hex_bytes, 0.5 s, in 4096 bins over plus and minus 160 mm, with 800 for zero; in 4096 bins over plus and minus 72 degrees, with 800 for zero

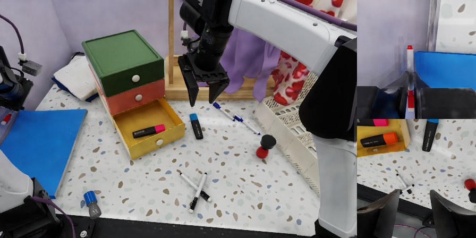R 65 390 418, -16 98 13, 94 11 32, 52. L -527 507 498, -41 74 53, 87 50 -3, 9. Camera 568, 1 75 66, 100 -2 0

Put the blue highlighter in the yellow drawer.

8D6862BF67A67B0887655800800800800800800FFF
